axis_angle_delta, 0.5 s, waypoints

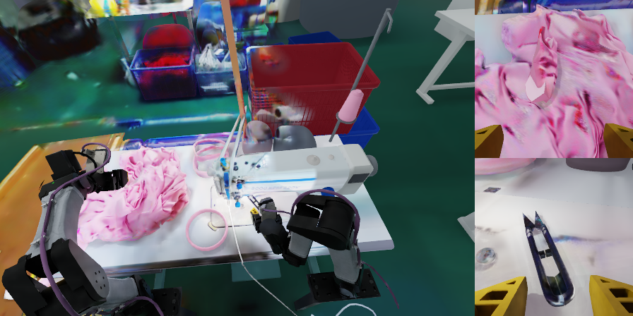R 281 -88 111, 92 19 -34, 21 -98 2, 41. L 367 426 287, 69 -4 -72, -5 -100 1, 68. Camera -91 11 907, 62 -3 -78, -8 -100 -3

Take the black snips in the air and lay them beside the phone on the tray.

right position: 1.0 0.4 -0.3; rotation: -0.25 0.29 0.93 0.5; gripper: 4.2
left position: 0.0 0.0 0.0; rotation: 0.22 0.98 0.00 0.2; gripper: 6.8
